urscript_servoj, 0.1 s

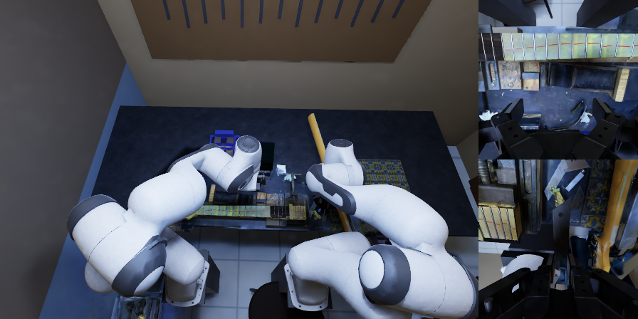R joints 15 -33 -29 -167 -23 112 -43, 207 -319 167, -39 -6 -92, 10 -100 2, 16. L joints -33 -22 -8 -158 -3 136 97, 288 7 209, 2 0 -100, 1 100 0, 85. Camera -149 13 1213, 49 2 -87, 3 -100 -1
servoj([0.2628, -0.5696, -0.5076, -2.9227, -0.4063, 1.9603, -0.7563]) # right
rq_move(206) # right
servoj([-0.5781, -0.3913, -0.1351, -2.7504, -0.0530, 2.3740, 1.6990]) # left
rq_move(0) # left

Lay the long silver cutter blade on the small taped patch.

servoj([0.4233, -0.5993, -0.4040, -2.9896, -0.2586, 1.9852, -0.6516]) # right
rq_move(254) # right
rq_move(1) # left
